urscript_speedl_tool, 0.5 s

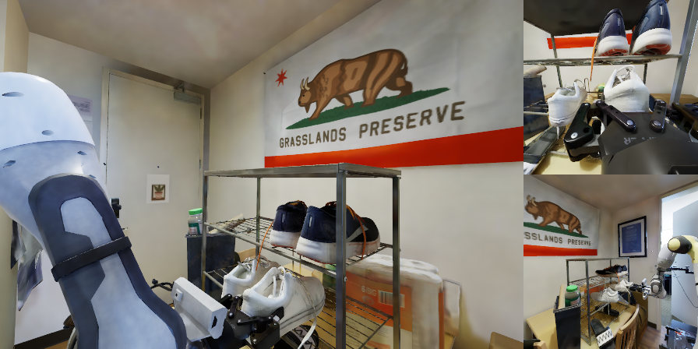R 15 267 469, 67 -11 73, 74 1 -68, 85. Camera 594, 0 -3 100, 100 -2 0

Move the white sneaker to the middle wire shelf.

speedl(in_tool([-0.032, -0.011, 0.121, -0.05, -0.02, 0.01]), a=5)
rq_move(122)
